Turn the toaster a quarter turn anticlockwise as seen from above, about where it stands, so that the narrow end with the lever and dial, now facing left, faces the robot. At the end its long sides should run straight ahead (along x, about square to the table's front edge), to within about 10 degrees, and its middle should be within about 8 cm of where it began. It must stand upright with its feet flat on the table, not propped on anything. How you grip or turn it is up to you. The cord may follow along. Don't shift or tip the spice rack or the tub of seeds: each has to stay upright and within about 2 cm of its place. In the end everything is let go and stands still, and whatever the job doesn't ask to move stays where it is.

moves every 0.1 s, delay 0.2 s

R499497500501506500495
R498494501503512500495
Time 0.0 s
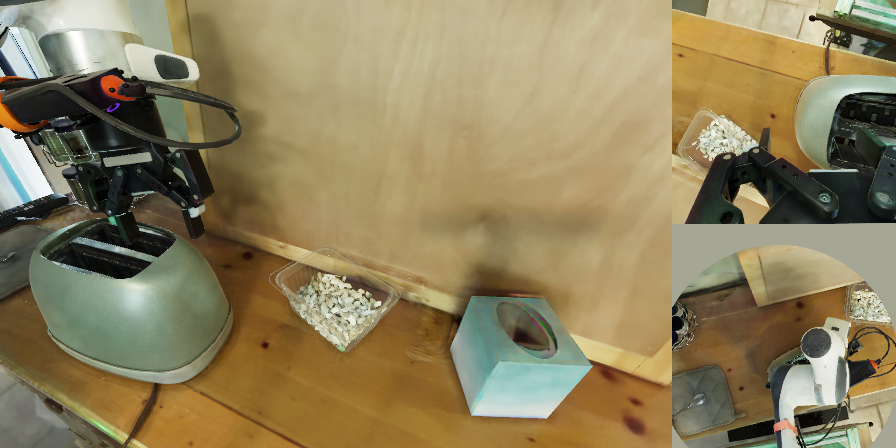C534 R453566329519595476403522510087e361479257

R495490502504520499491
R493485503505524500495
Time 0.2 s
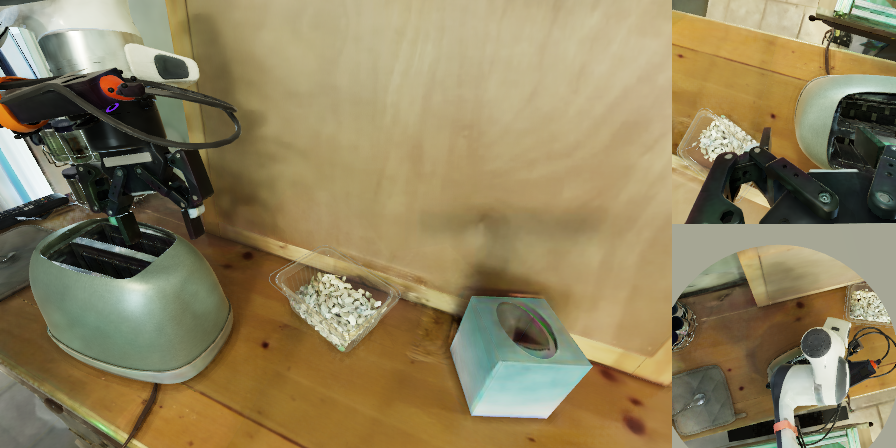C534 R453566329519595476403522512084e361479257

R491481503505527500491
R490480504505527500495
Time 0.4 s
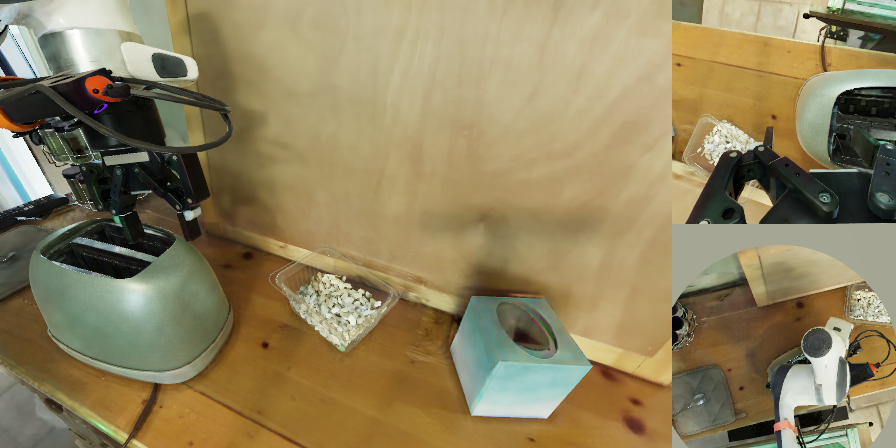C534 R452566330518596477405523521079e361479257

R489481505505528500489
R488482505505528500494
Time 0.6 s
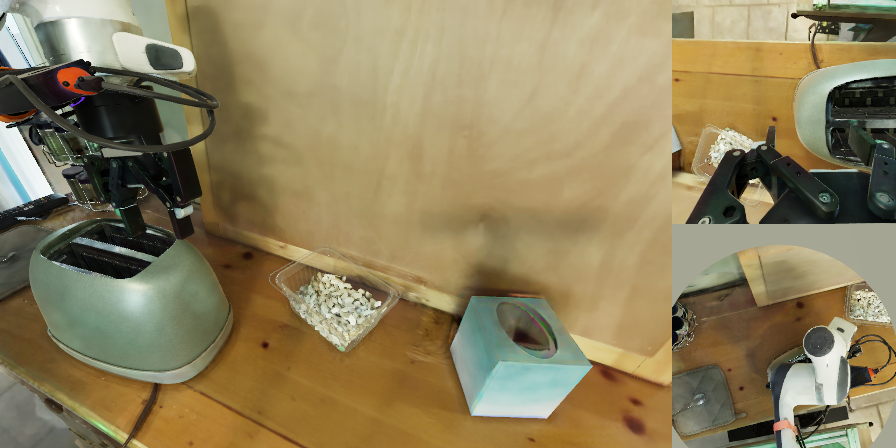C534 R451563330516596477408523533074e360479258

R487483505505528500490
R486483505505528500494
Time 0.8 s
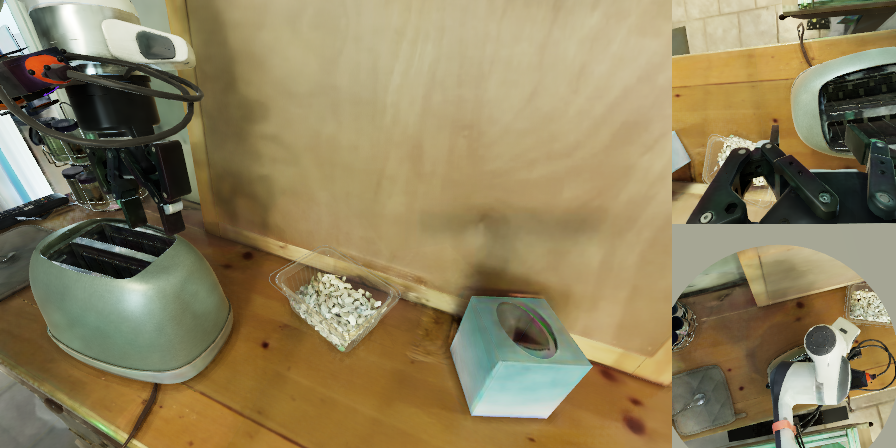C534 R450561331513597478414522546068e360479258

R485485505505528500490
R484485505506528500494
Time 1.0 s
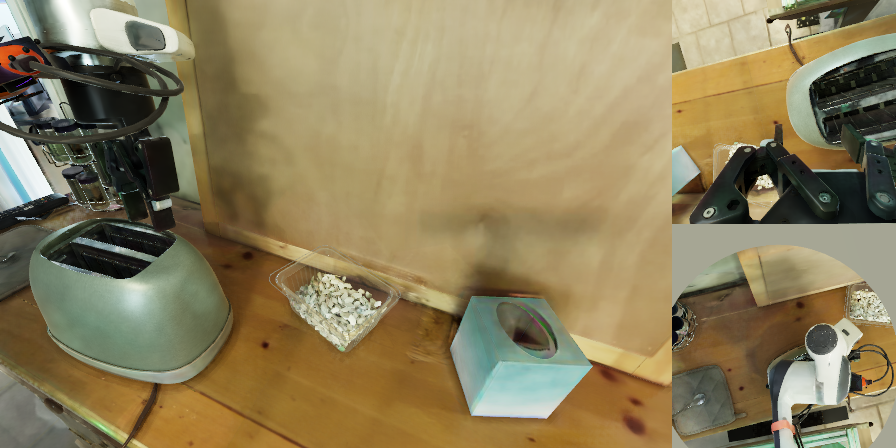C534 R448560332511597479421521557062e359479258

R482487505506528500491
R481488505506528500495
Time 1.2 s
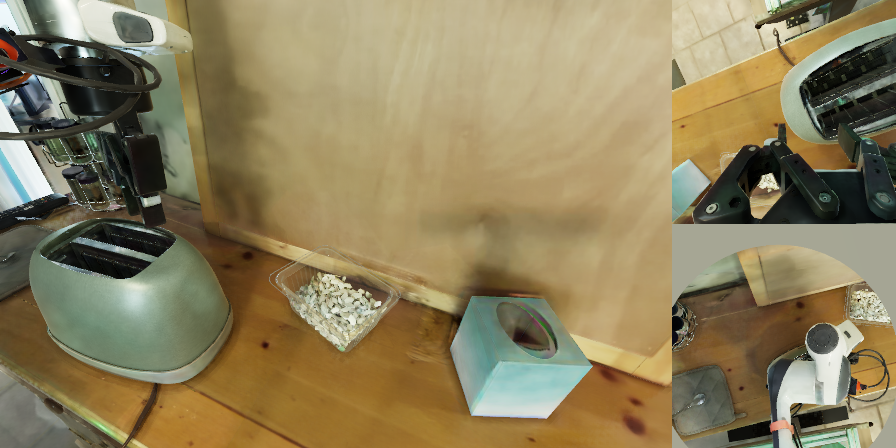C534 R446558333509598480429520568056e359479259

R480489504506528500489
R479490504506528500494
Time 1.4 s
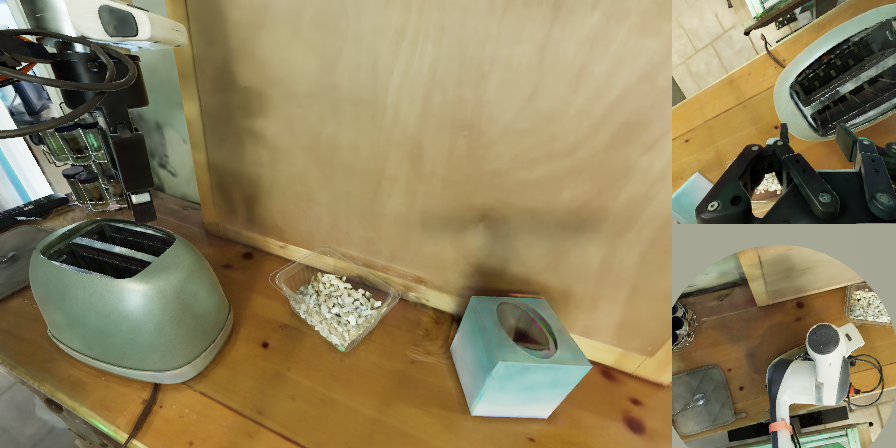C534 R444557334507598483439518578051e358479259

R479492504506528500490
R479495503506528500494
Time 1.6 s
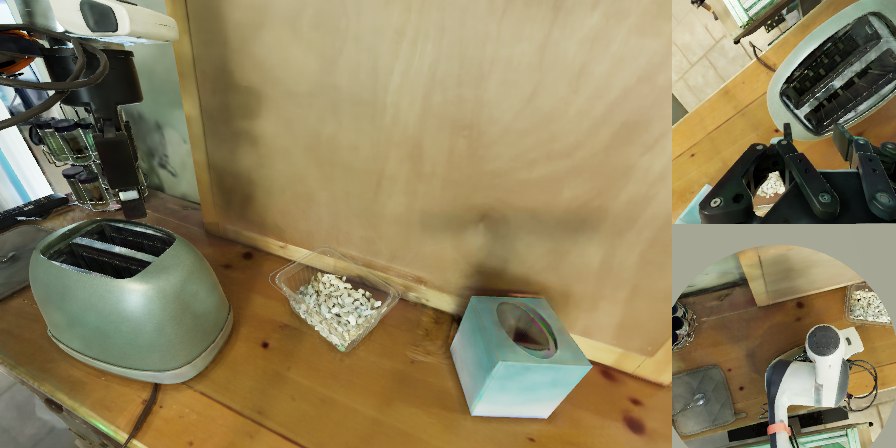C534 R442556335505599485451516585045e357480258

R478498503505528501490
R477500502505528501494
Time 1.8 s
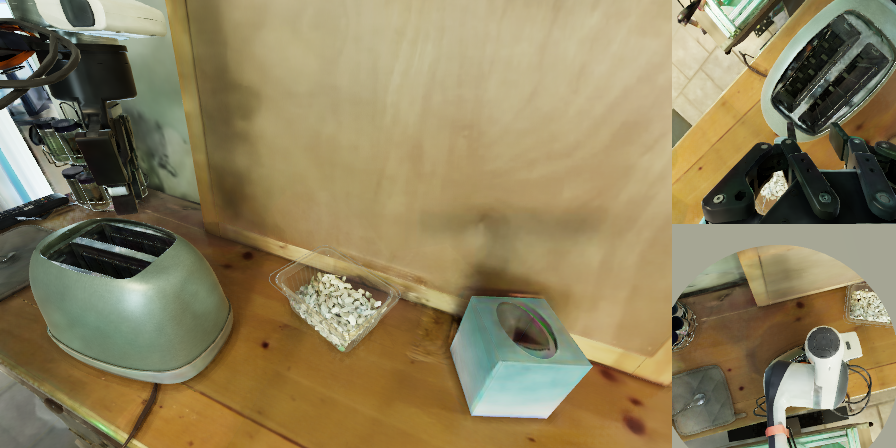C534 R440555336503599487463513592039e355480258

R477502502506528500500
R479502502506527500500
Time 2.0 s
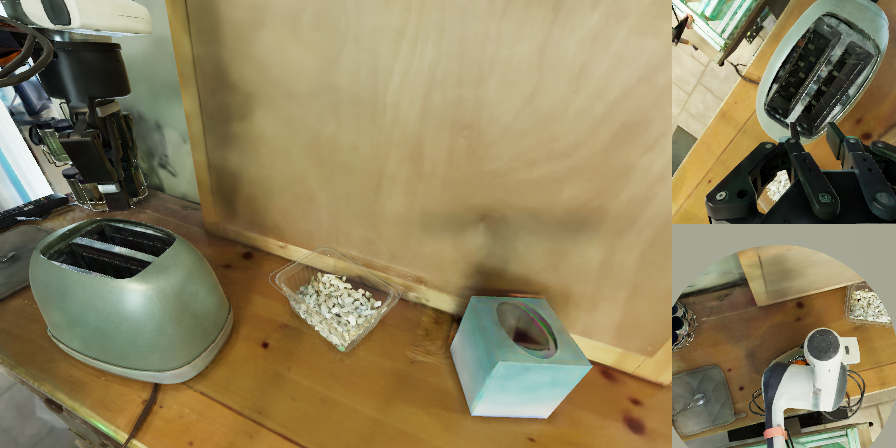C534 R438555337502599489475511596033e354480258

R484501500505521499500
R487502501505518499500
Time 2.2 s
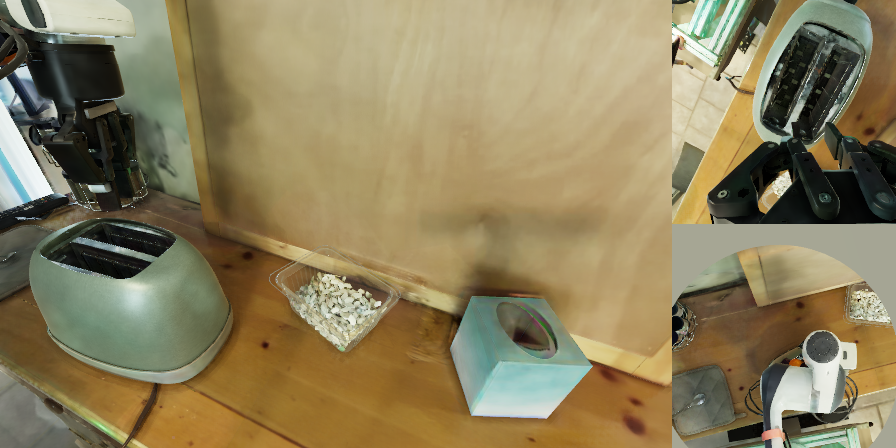C534 R436556338500600491485509598031e353480257

R488502502505516499500
R488503503505517499500
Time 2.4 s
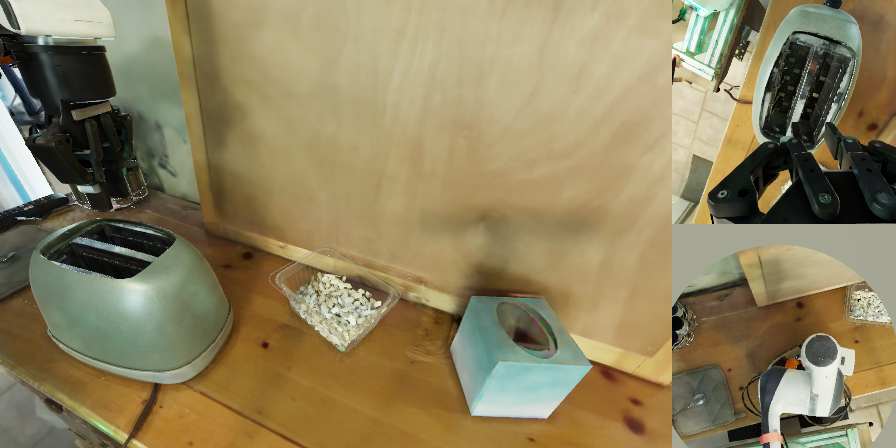C534 R433556338499600493499507600031e351481256

R489503502504514499500
R490503502505515499500
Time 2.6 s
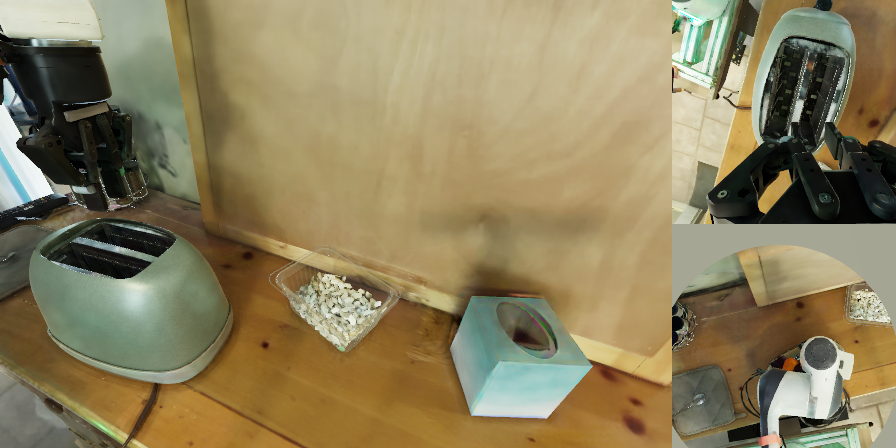C534 R432556339499600494504506600031e350481256

R490503502505517499500
R492502501504514499500
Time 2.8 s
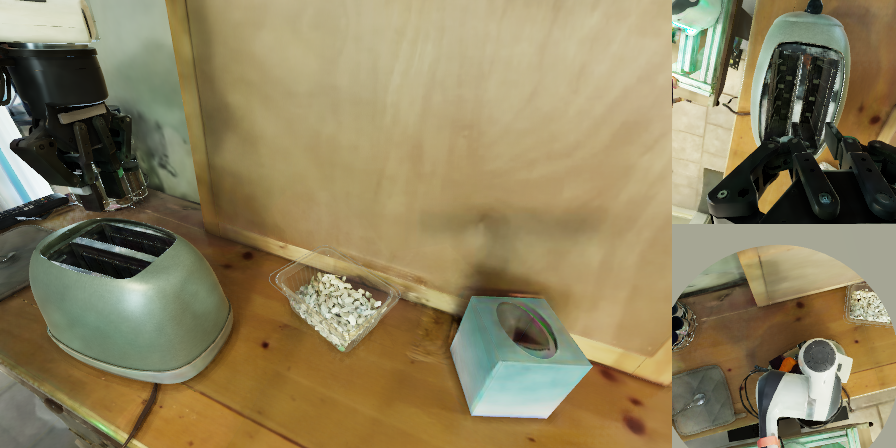C534 R430557339499600496513505599031e349482255

R494500500503509499500
R496499500503505499500
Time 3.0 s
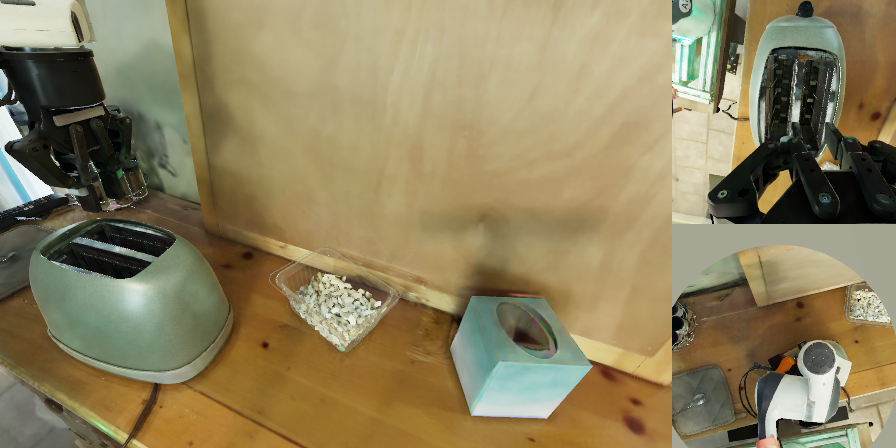C534 R429558340499600497520503598031e347482255

R497499500503504499500
R497499500503503500500
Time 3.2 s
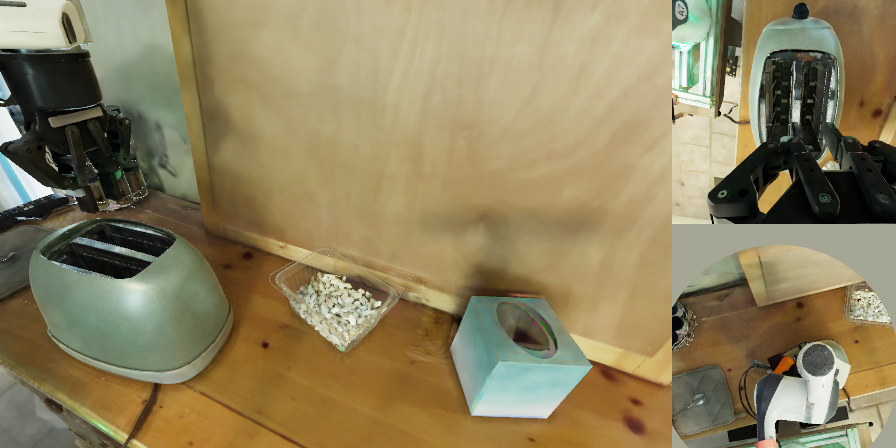C534 R429558340500600498523502597031e347482254

R497500500502503500500
R497500499
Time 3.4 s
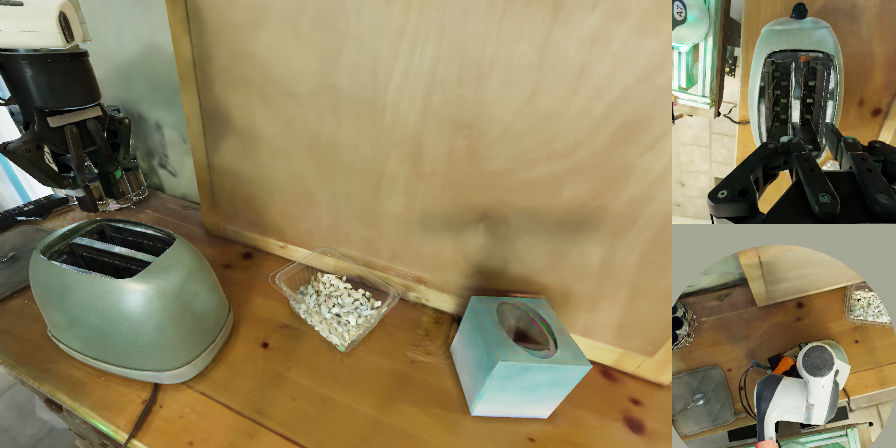C534 R429558340500600498524502597031e346483254

R498500500
hold
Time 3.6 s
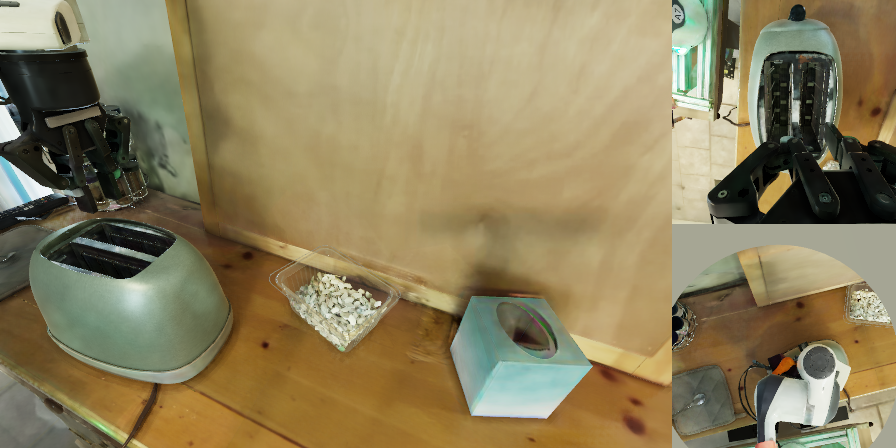C534 R429558340500600499525501597031e346483254

hold
hold
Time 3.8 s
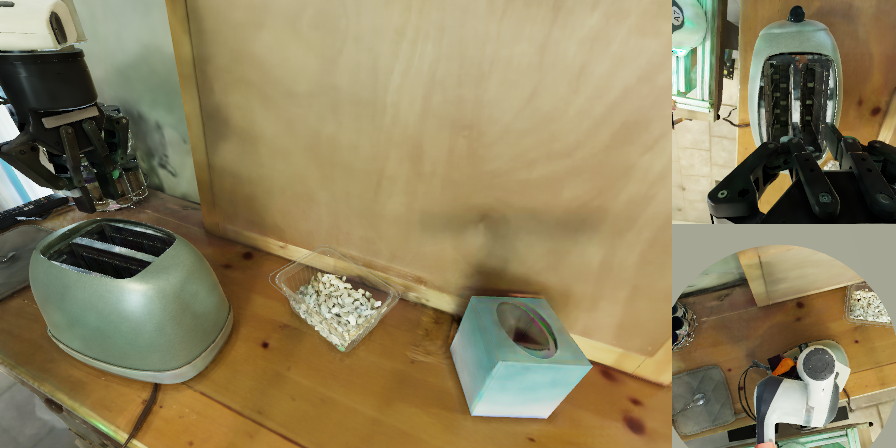C534 R428558340500600500526500597031e345483254

hold
hold
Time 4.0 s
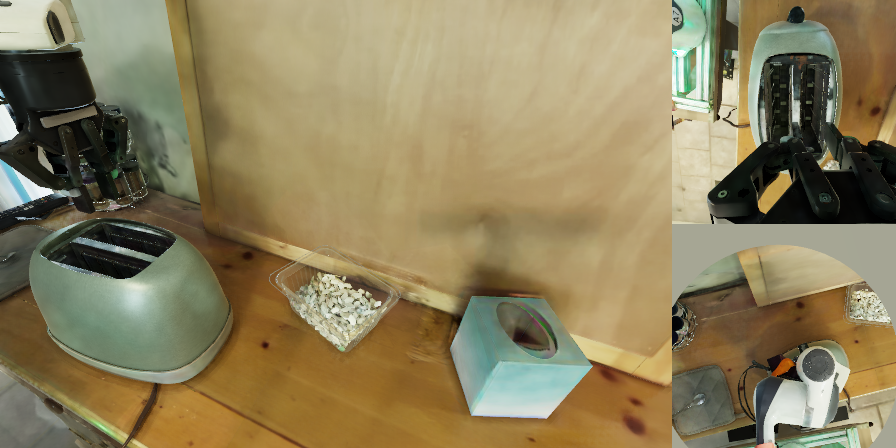C534 R428558340500600500526500597031e344483254

R500512494
R499524489500501500500
R499537489
R498545491
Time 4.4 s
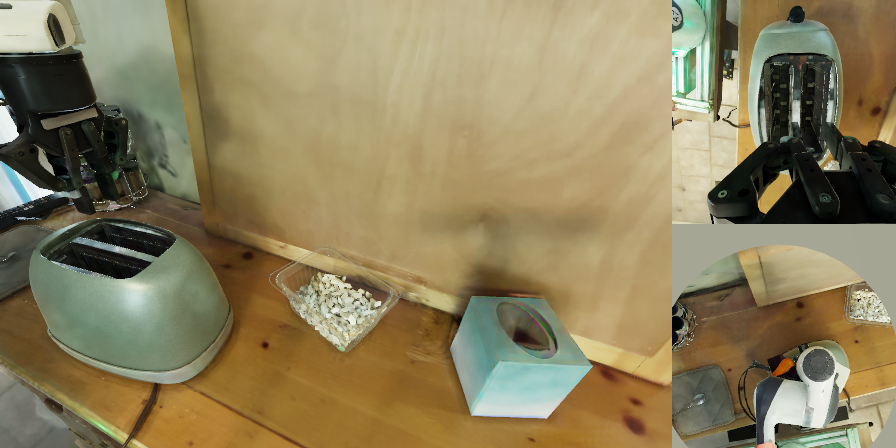C534 R428559339500600500526500596031e344483254

R498536494
R499533497
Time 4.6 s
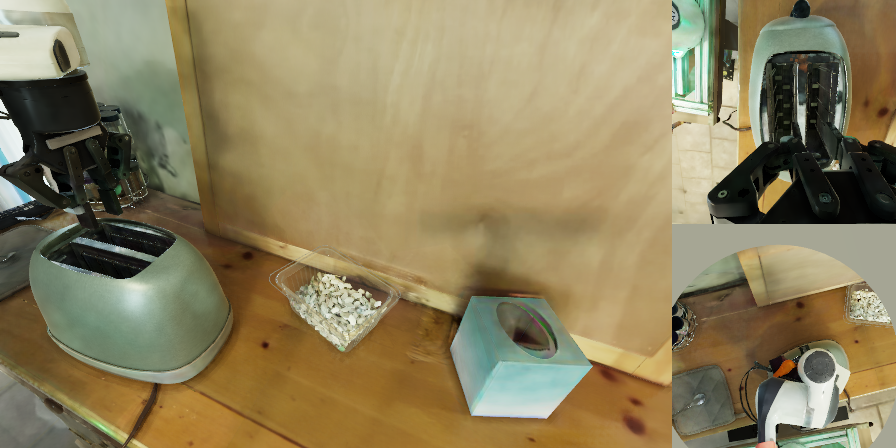C534 R428565338500600500527500596031e344484254

R500529498
R500522500
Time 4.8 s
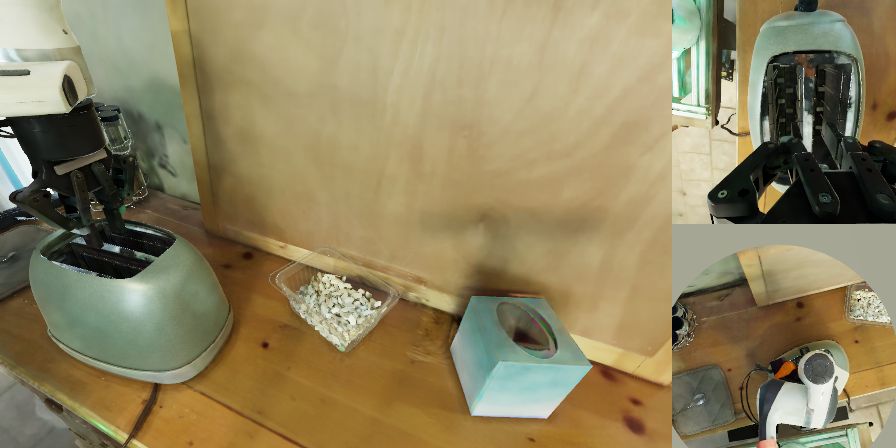C534 R428571337500600500528500596031e344484254

R500518500
R501515501
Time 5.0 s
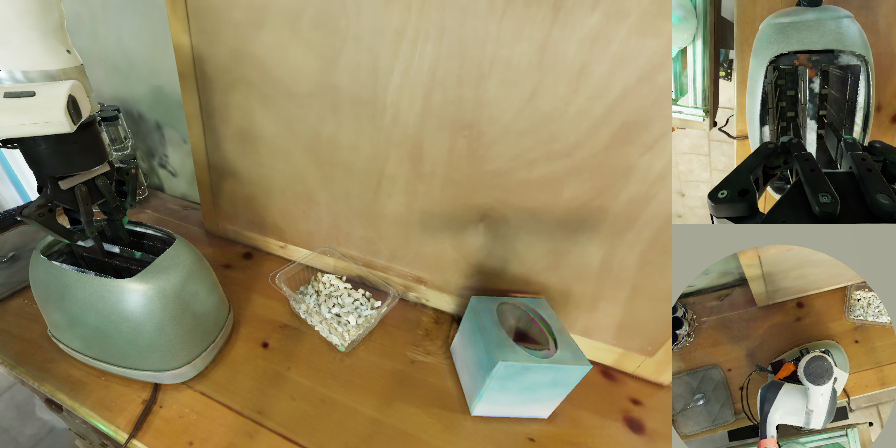C534 R428575337500600500528500596031e344484254

R501511502
R501509502
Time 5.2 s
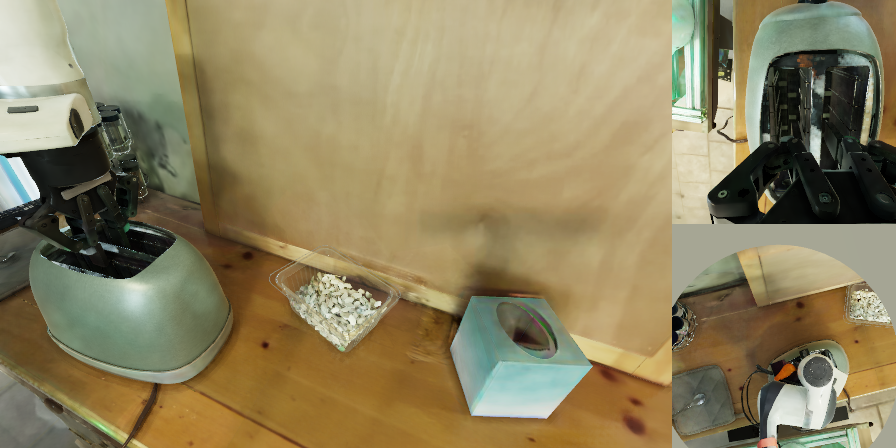C534 R427577336501600500528500596031e344484254

R501506502499499501468
R501505502499499501468
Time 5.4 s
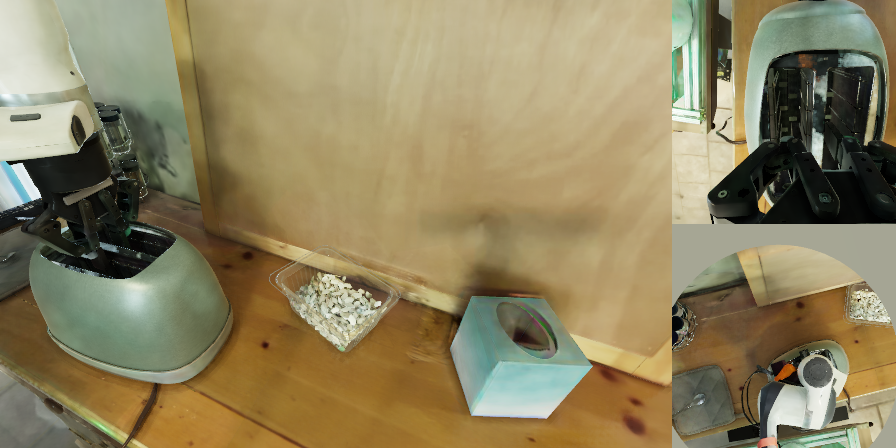C534 R427579336501600500528499596031e344484254

R501504502499499501472
R501504501499499501482
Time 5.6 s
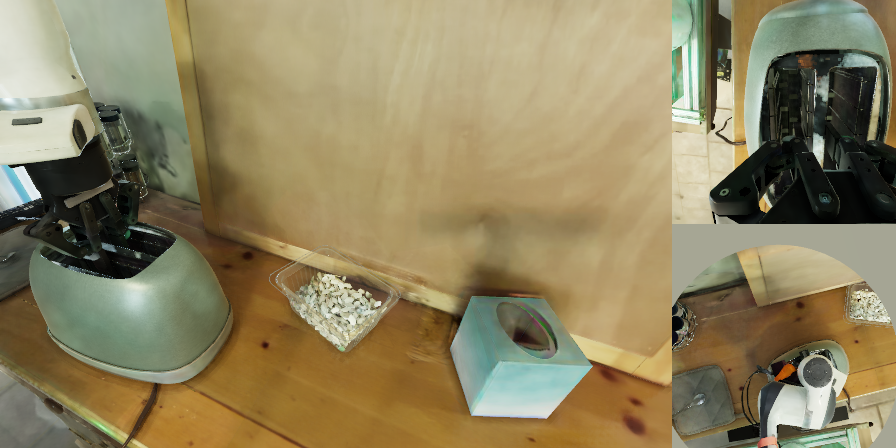C534 R427580336501600501528499596022e344483254

R500503500499499501486
R500503500499499501486
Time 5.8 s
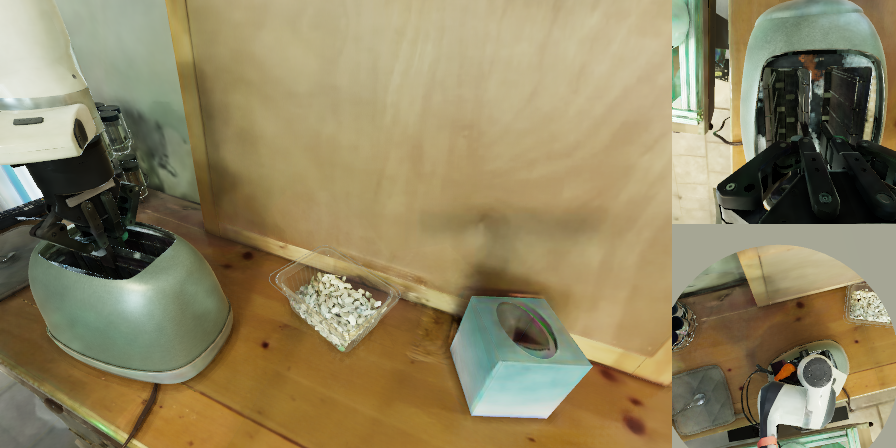C534 R428579337501600501528499596014e344483254

R500497500499499501486
R500492500
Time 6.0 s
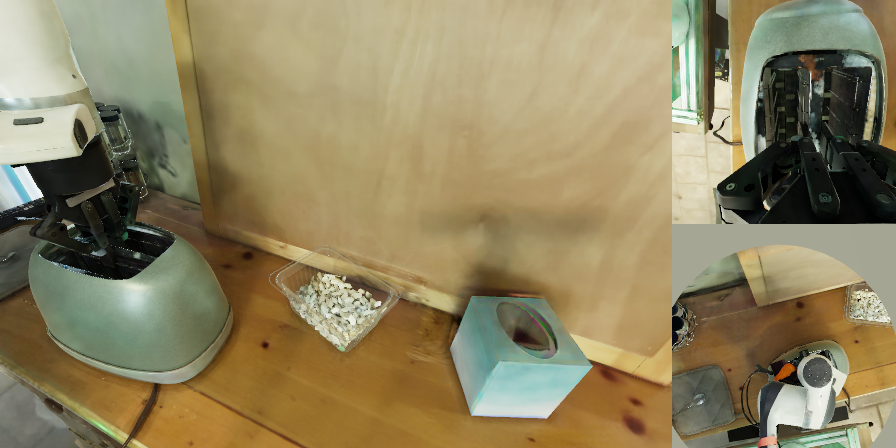C534 R428579337501600501528499596014e344483254

R500486499
R500480499
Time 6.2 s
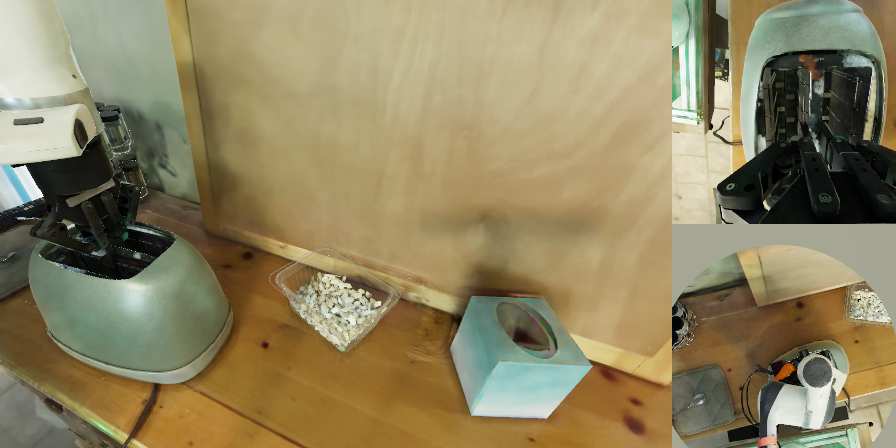C534 R428579337501600501528499596014e344483254

R500480499
R500480499
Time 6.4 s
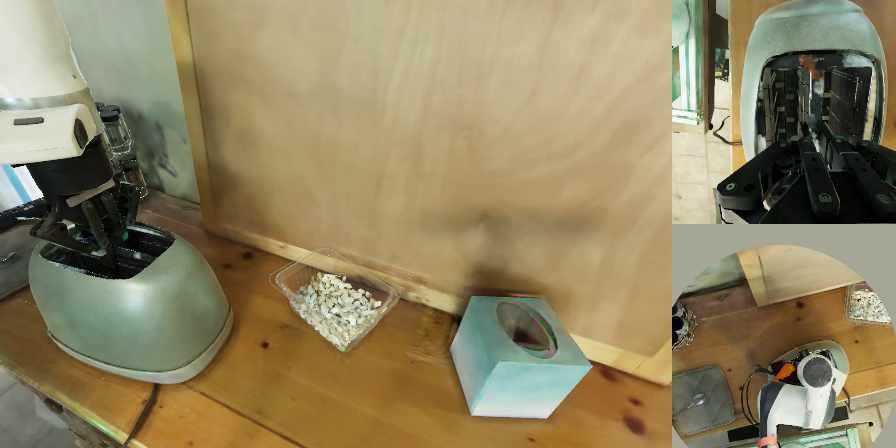C534 R428579337501600501528499596014e344483254

R501480500
R501480500
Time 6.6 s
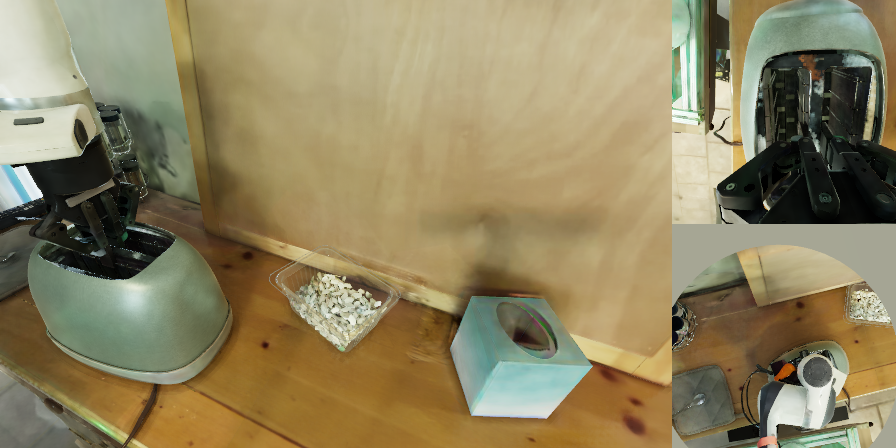C534 R427580337501600501528499596014e344483254

R503480502
R505481504
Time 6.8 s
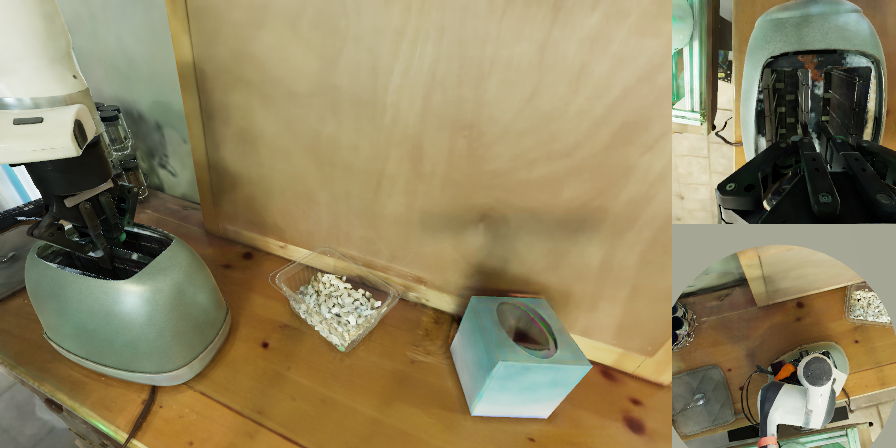C534 R427579336500600500528501596014e344483254

R506485504
R505490503
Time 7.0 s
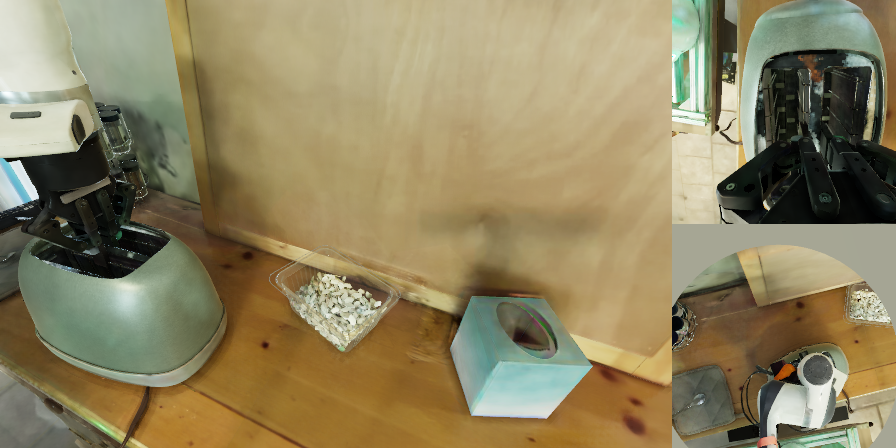C534 R426578336499600499528502596014e344483254

R502496501
hold
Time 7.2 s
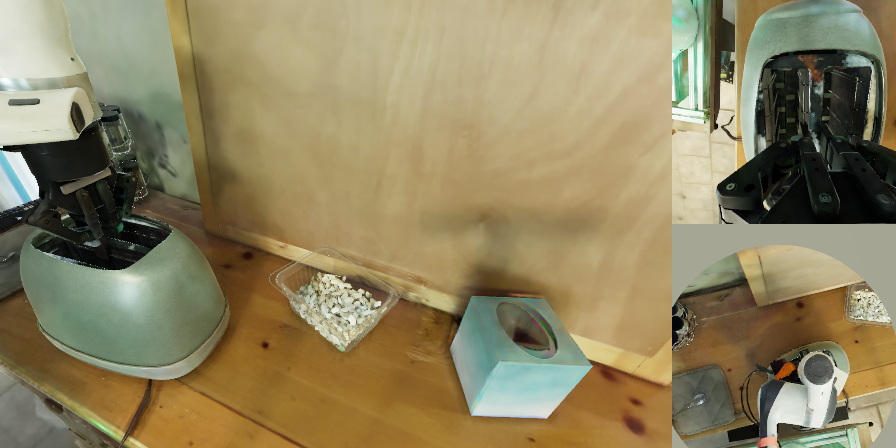C534 R427575337499600500528500596014e344483254

R499501498
R499501498
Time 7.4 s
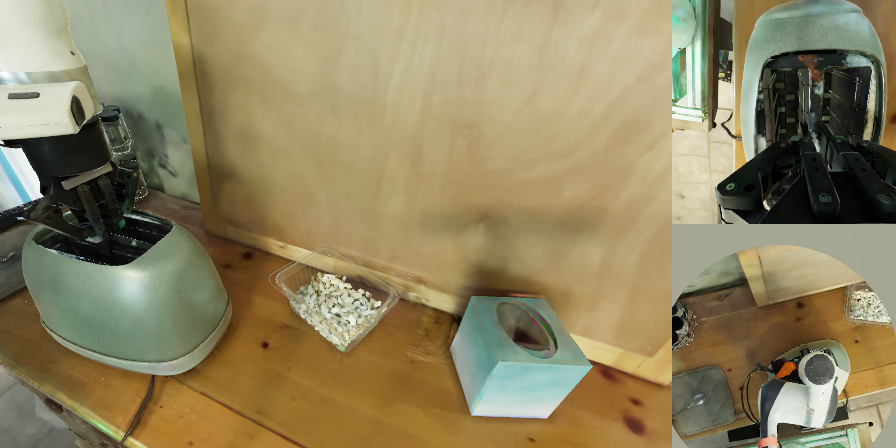C534 R428574337500600500528500596014e344483254

R499501499
R499501499
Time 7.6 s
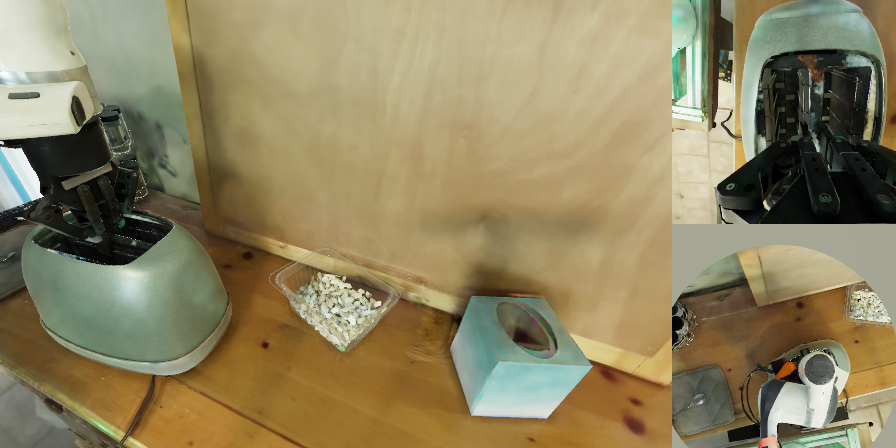C534 R428574337500600500527500596014e344483254

R499501499
R499501499
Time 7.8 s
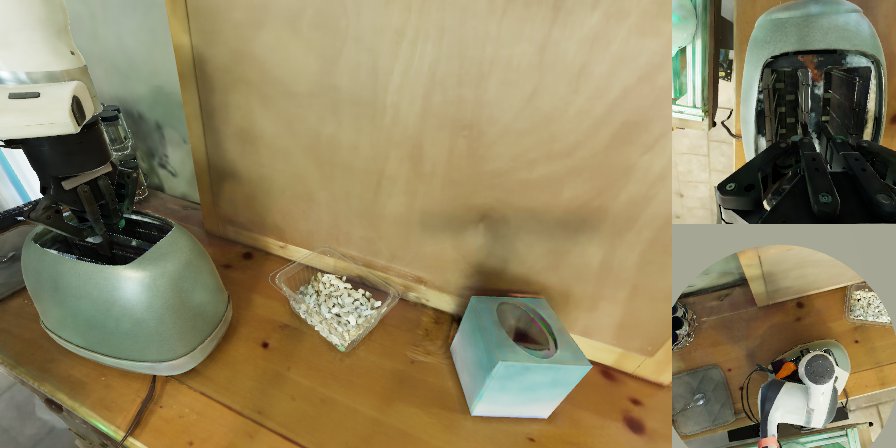C534 R428574337500600500527500596014e344483254

R499501499
R499501499
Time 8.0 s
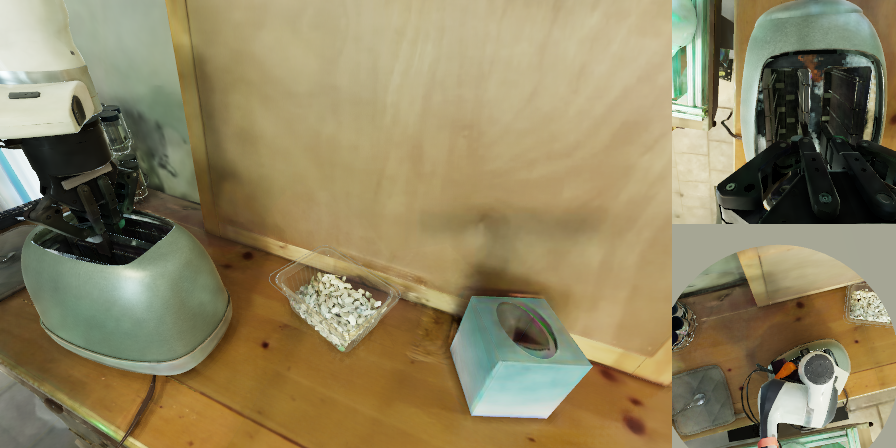C534 R428574337500600500527500596014e344483254

hold
hold
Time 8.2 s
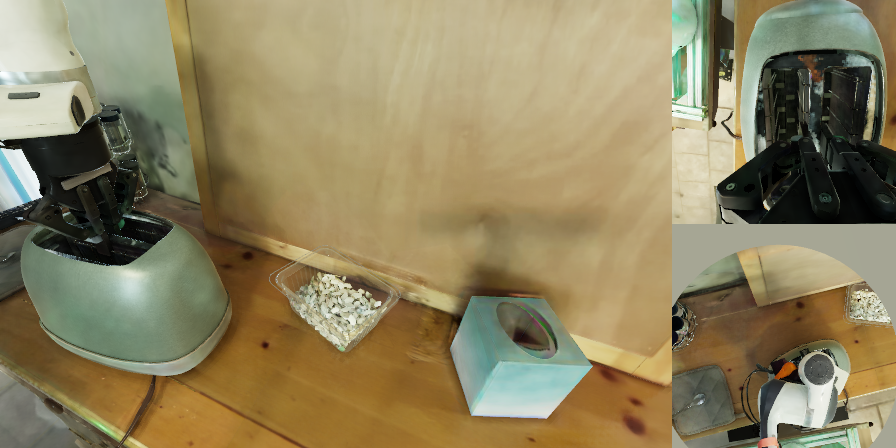C534 R428574337500600500527500596014e344483254

hold
hold
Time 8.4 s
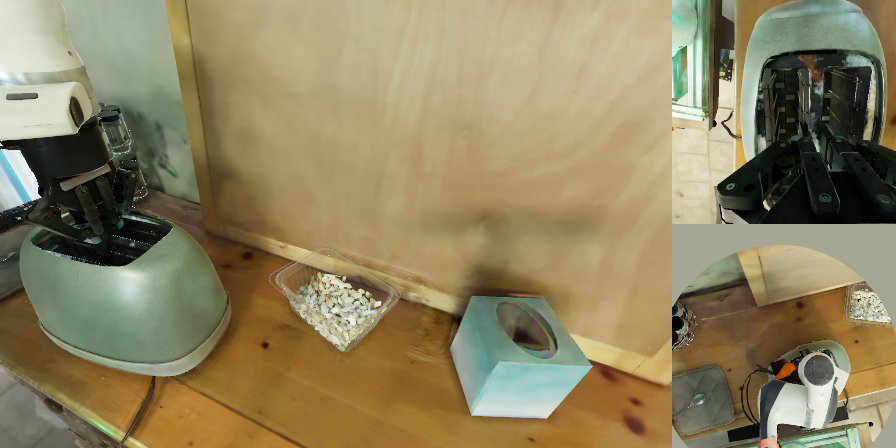C534 R428574337500600500527500596014e344484253

hold
hold
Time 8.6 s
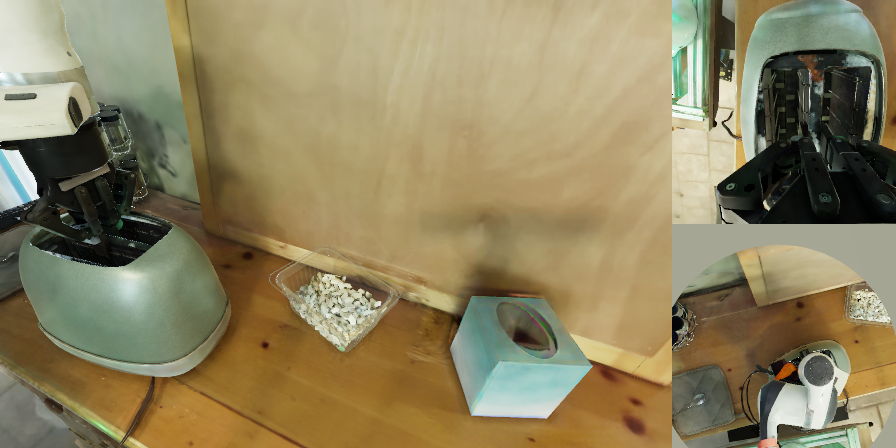C534 R428574337500600500527500596014e344484253

hold
R501501501500496500490
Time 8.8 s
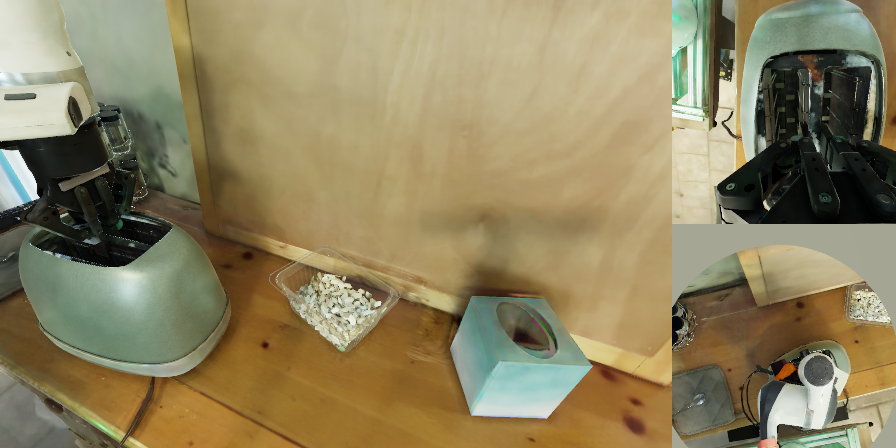C534 R428574337500600500527500596014e344484253

R501501501500491500490
R501501501500483500490
R500500501500476500490
R501500502500469500490
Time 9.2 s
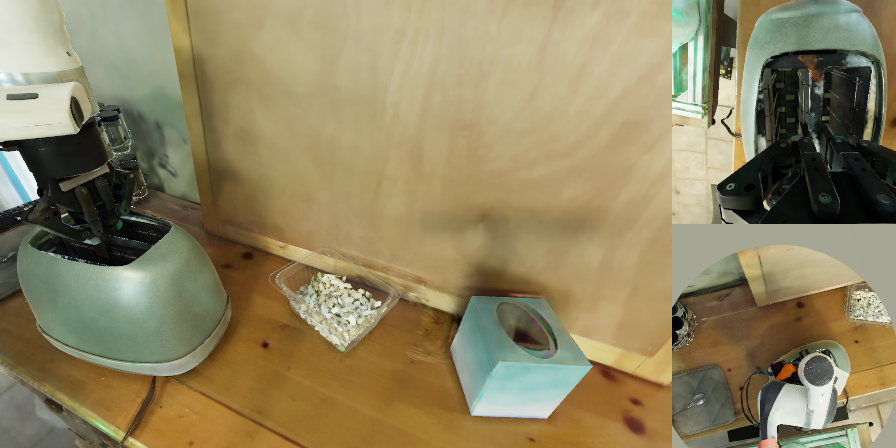C534 R428574336500600500522500598014e344484253

R500500502500464500490
R501500502500460500490
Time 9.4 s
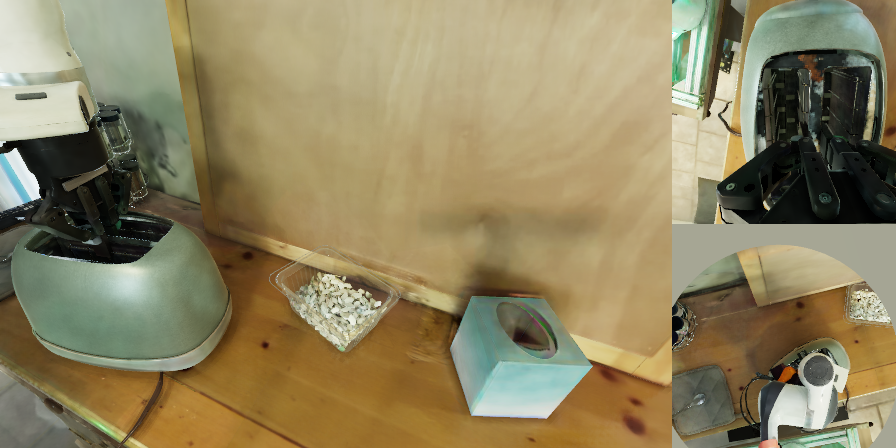C534 R428574336500600500510500599014e345484252

R501500502500457500490
R501500502500456500490
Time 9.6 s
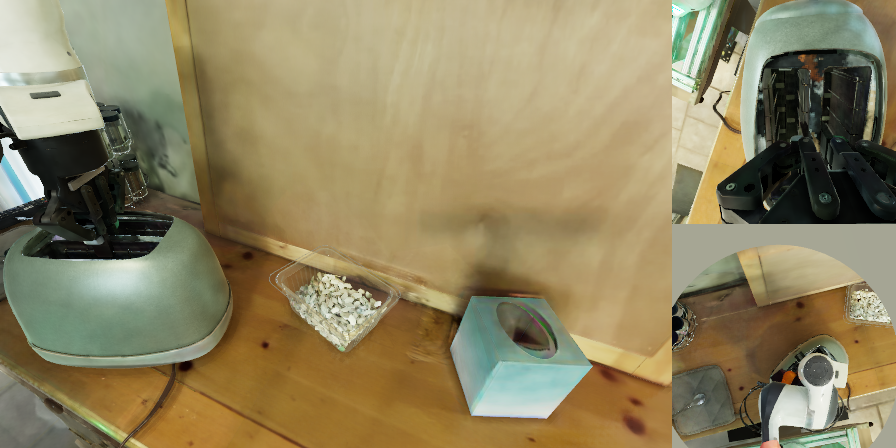C534 R428574336500600499492501600014e347484251

R500500502501455500490
R500500503501456500490
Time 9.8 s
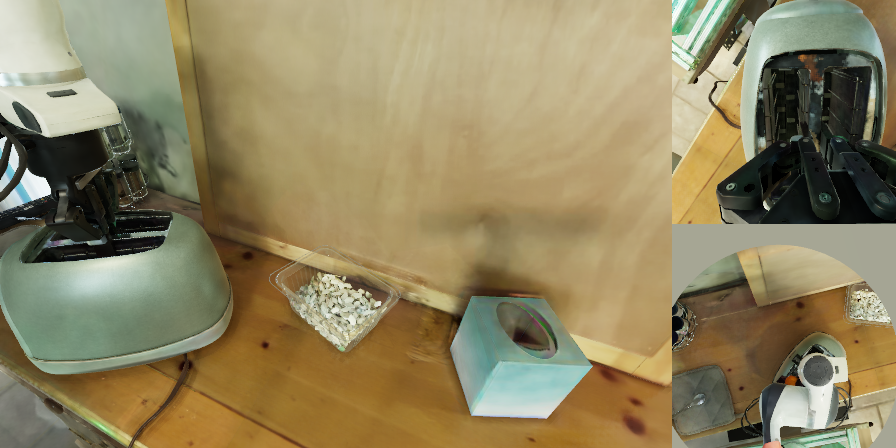C534 R428574336500600499470501596014e348484249

R500499503501458500490
R501499507501462500490
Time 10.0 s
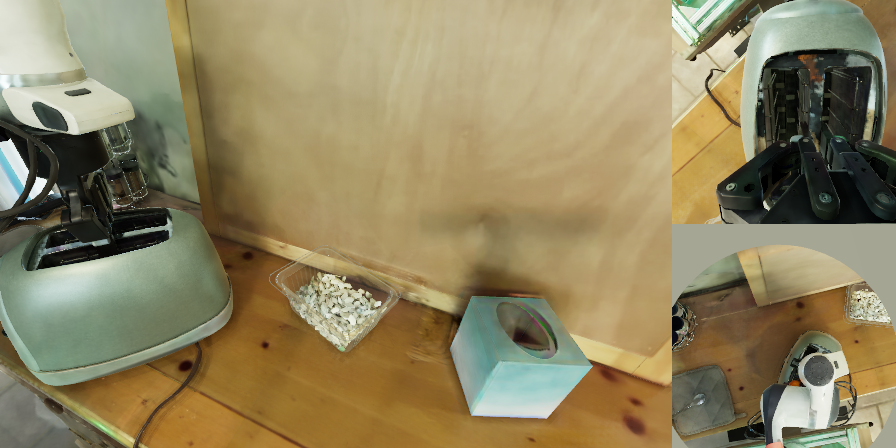C534 R428575336500600499450501587014e350484248

R503498511501466500490
R505497515501470499490
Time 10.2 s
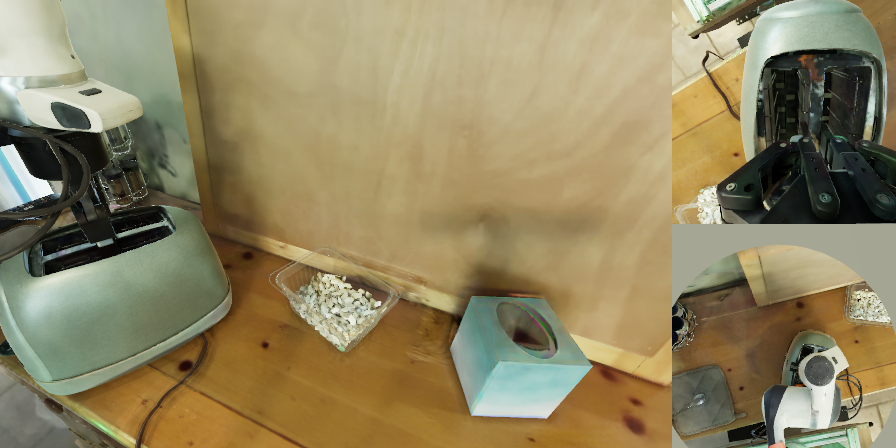C534 R428575336500600499433500574014e352484246

R508497518501474499490
R510500520501480499490
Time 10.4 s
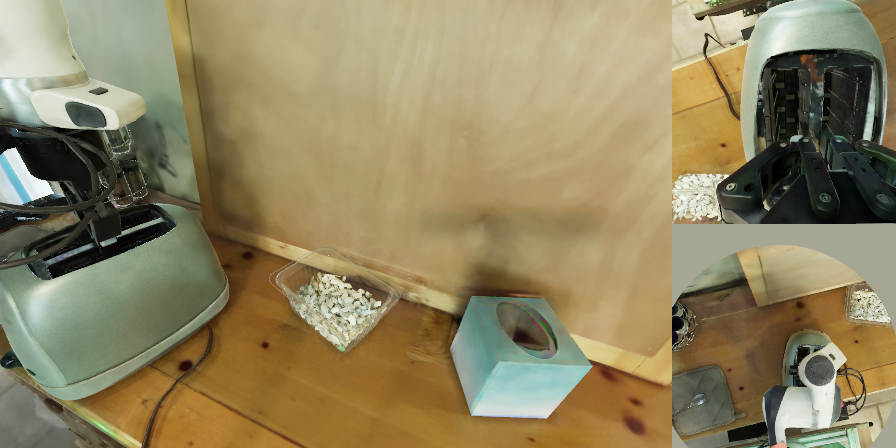C534 R427575336499600499422500562014e353484245

R511503519500485499490
R511506518500490499490
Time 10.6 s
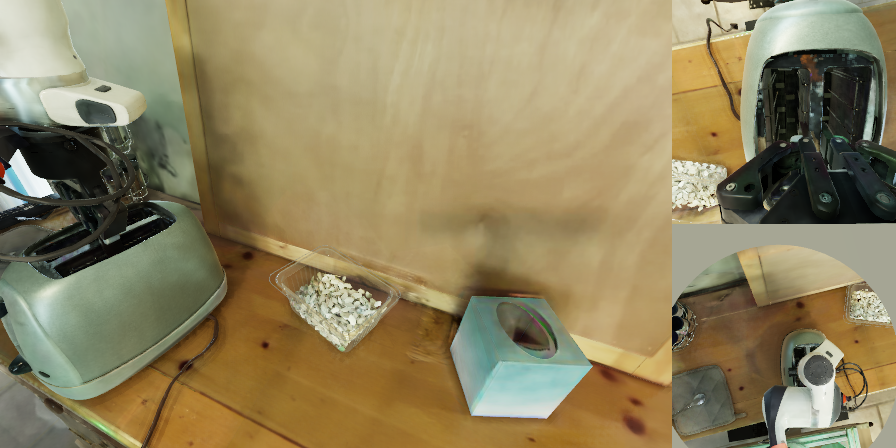C534 R428575337500600500415500552014e355484245

R510505515499493500490
R509506512499495500490
